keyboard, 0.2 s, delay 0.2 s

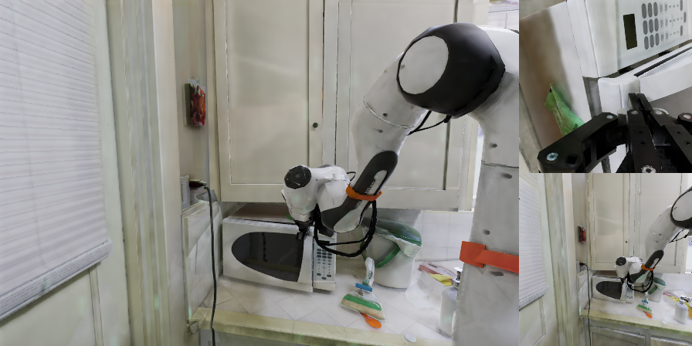R 167 310 877, 21 67 71, -35 73 -59, 1. Camera 561, 0 11 99, 100 0 0

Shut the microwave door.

> d2 f1 w6
